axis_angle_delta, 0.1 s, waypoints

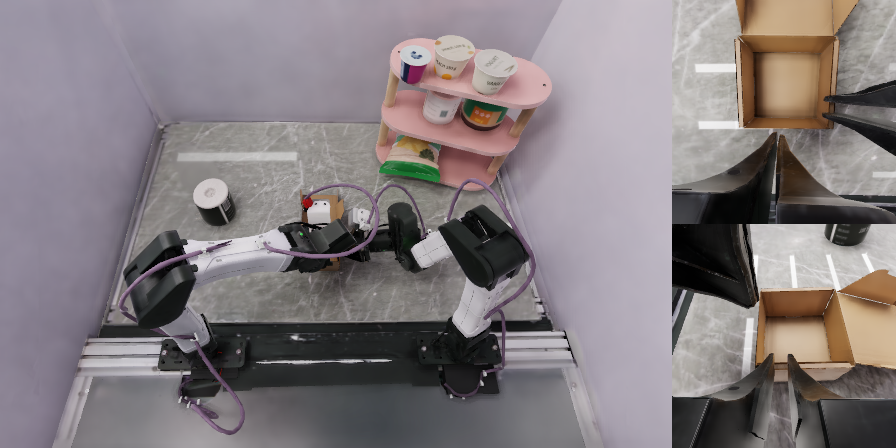R 247 -19 76, 4 98 -21, 100 -3 1, 16. L 221 40 104, 63 -1 -78, -1 -100 0, 5. Camera -187 17 949, 51 -3 -86, -2 -100 3

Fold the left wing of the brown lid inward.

right position: -0.1 -0.1 -0.3; rotation: -0.31 0.95 0.07 0.9; gripper: 1.6
left position: 4.8 1.0 3.7; rotation: 0.16 0.99 0.02 5.2; gripper: 1.8
